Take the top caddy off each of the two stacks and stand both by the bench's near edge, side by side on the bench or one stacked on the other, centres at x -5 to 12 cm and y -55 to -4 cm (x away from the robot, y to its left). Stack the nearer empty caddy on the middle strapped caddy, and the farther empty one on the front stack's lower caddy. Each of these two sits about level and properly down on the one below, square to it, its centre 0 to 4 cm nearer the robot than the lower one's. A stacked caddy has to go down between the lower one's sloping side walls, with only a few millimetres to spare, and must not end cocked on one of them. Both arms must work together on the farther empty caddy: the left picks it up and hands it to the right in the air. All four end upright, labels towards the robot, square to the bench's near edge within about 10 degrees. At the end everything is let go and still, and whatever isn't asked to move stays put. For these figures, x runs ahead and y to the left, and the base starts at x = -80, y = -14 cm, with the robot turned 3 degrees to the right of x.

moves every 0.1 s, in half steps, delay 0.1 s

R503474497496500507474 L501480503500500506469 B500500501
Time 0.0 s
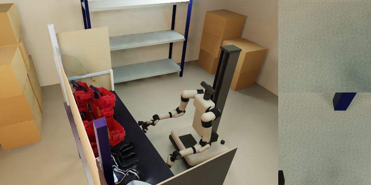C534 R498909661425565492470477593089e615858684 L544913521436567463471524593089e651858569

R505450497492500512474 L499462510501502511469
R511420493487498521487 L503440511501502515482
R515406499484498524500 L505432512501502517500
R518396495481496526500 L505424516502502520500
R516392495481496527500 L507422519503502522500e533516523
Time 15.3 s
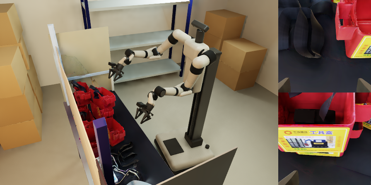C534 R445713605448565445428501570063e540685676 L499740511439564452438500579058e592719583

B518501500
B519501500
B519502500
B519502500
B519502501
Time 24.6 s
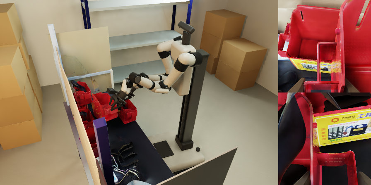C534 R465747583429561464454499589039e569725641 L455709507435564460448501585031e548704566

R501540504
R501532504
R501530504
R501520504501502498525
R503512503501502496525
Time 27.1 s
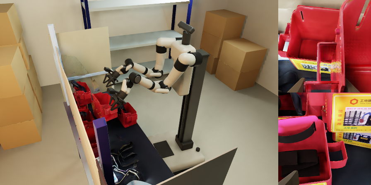C534 R431721599428557460452501588063e539716643 L455709507435564460448501585031e548704566

R451470507
R454470506502496501500
R451476507
R449474515504498499500
R458470507
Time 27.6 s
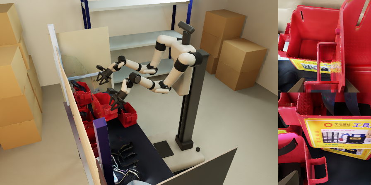C534 R418718602431560460450501587063e528708643 L455709507435564460448501585031e548704566

R465476505
R479486506
R486488504
R484488505
R479486506500498500500
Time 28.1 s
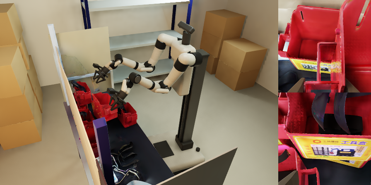C534 R413715602431561460449500586063e523703643 L455709507435564460448501585031e548704566

R482484505
R482482505
R482484505
R486488504
R491490503
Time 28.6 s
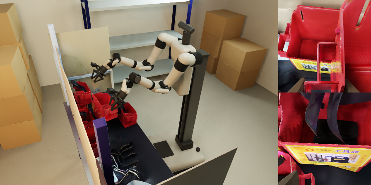C534 R409714603432561459449500586063e520700643 L455709507435564460448501585031e548704566

R495490503
R497492503
R497492501
R497492503
R497492501
R497494501
R498496499
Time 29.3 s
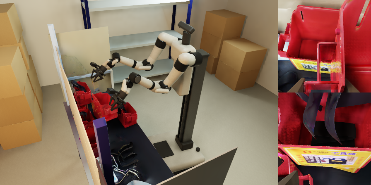C534 R408713604432561459449500586063e519699643 L455709507435564460448501585031e548704566

R500496500
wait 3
B505499499
B510498497
B514497496
B517496496
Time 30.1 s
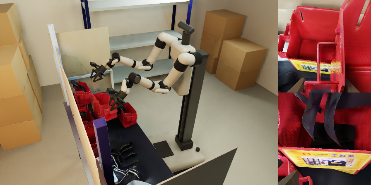C534 R407713604432561459449500586063e518699643 L453709507435564460448501585031e546704566

B518496496
B519496495
B519496495
B519495495
B519495495
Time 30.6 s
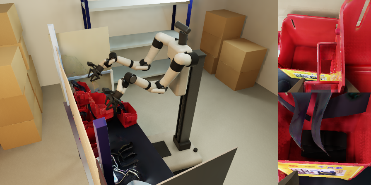C534 R401713605431561460450500587063e513699643 L446709508434564461449501586031e540704566

B518495495
B518495495
B518495495
B518495496
B519495496
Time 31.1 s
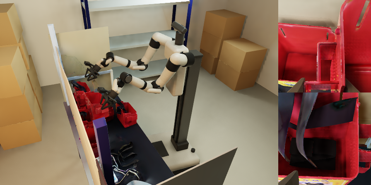C534 R395713607431561461451500587063e507699644 L439709509434564462450501587031e533704566

B519495495
B519496495
B519496495
B519496495
B518495495
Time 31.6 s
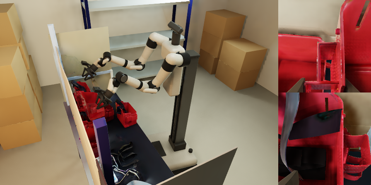C534 R388713609430561462452500588063e501699644 L431709511433564462451501587031e527704566

B518495495
B514496497
B509497498
hold
hold
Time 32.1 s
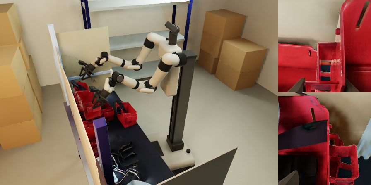C534 R383713611430561463453500588063e497699645 L425709512433564463452501588031e521704566

hold
hold
R488514499
R476530498
R469544498
R468540496
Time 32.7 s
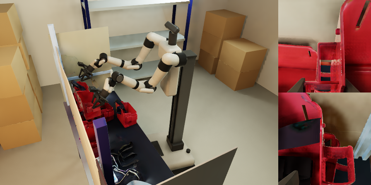C534 R380717612430561463453500588063e496698645 L425709512433564463452501588031e521704566

R473524493
R481516493
R487514494
R488516497
R494514498502500501460
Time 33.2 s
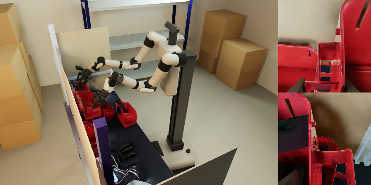C534 R375723610430560462452500588063e493695642 L425709512433564463452501588031e521704566

R501514502502500499460
R503514503503502497460
R503512503502502499461
R503510503502500499461
R503512505502502499461
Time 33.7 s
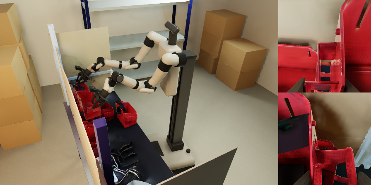C534 R374723610429560461452500588040e493694642 L425709512433564463452501588031e521704566

R501486502
R501462502503502497490
R501434504
R499408498
R495402495498496506490
